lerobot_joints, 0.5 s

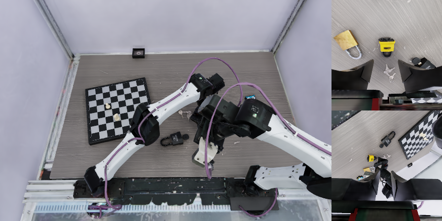R joints 59 68 79 -78 -4 -98, 148 -100 257, 14 38 -92, 34 85 40, 34. L joints -54 152 150 -79 23 78, 285 -145 67, -23 -35 -91, -72 68 -8, 72. Camera -172 12 953, 49 2 -87, 0 -100 -3
{"right_j1.pos": 59.2, "right_j2.pos": 67.7, "right_j3.pos": 79.1, "right_j4.pos": -78.0, "right_j5.pos": -3.8, "right_j6.pos": -97.7, "right_grip.pos": 40, "left_j1.pos": -54.4, "left_j2.pos": 151.7, "left_j3.pos": 150.4, "left_j4.pos": -79.3, "left_j5.pos": 23.1, "left_j6.pos": 78.5, "left_grip.pos": 83}

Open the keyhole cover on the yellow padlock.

{"right_j1.pos": 59.2, "right_j2.pos": 67.8, "right_j3.pos": 79.1, "right_j4.pos": -78.0, "right_j5.pos": -3.8, "right_j6.pos": -97.6, "right_grip.pos": 40, "left_j1.pos": -56.8, "left_j2.pos": 148.6, "left_j3.pos": 139.3, "left_j4.pos": -70.2, "left_j5.pos": 22.5, "left_j6.pos": 75.1, "left_grip.pos": 82}
